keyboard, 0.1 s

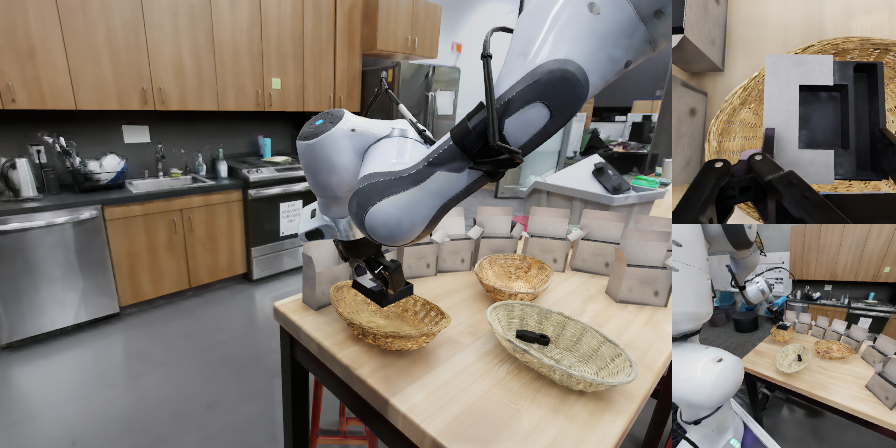R 81 320 619, 30 87 39, 65 11 -75, 72. Camera 423, 0 31 95, 100 -1 0

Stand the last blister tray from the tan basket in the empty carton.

> a4 r4 w4 i1 e1 j3 x10
